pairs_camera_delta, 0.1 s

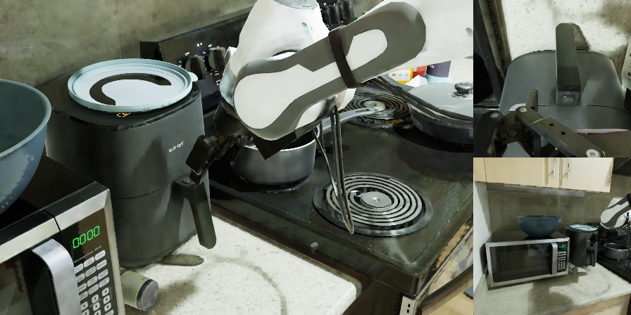R -41 21 979, -33 67 66, -60 38 -70, 87. Camera 648, 0 -88 -48

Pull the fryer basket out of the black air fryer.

position x=-7 y=+5 z=+10 rotation rx=+0.0 ry=-0.1 rz=+0.2 grip=+1
